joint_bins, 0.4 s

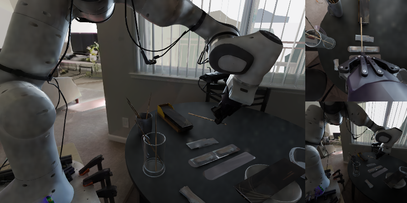R joints 14 28 -39 -104 43 114 54, 607 -143 222, 8 37 -92, 99 -16 2, 4. Camera 52 -504 562, 51 76 -39, 83 -56 1

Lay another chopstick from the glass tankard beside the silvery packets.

106 155 145 150 150 120 113 0
